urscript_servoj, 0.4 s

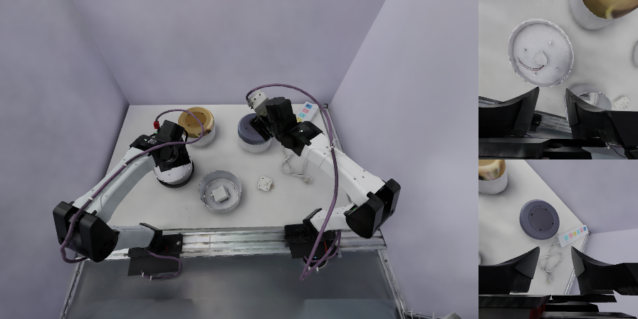R joints 32 78 75 -31 21 -24, 364 -165 274, 85 11 -51, 41 -75 52, 71. L joints -26 78 67 -55 -18 -37, 274 208 159, 49 10 -87, 26 -97 4, 60. Camera -135 6 857, 51 -5 -86, -8 -100 2
servoj([0.5600, 1.3587, 1.3091, -0.5419, 0.3665, -0.4126]) # right
rq_move(46) # right
servoj([-0.4466, 1.3531, 1.1676, -0.9623, -0.3139, -0.6521]) # left
rq_move(79) # left

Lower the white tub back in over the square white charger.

rq_move(49) # right
servoj([-0.2369, 1.3041, 1.0152, -0.6283, -0.2281, -0.2673]) # left
rq_move(89) # left
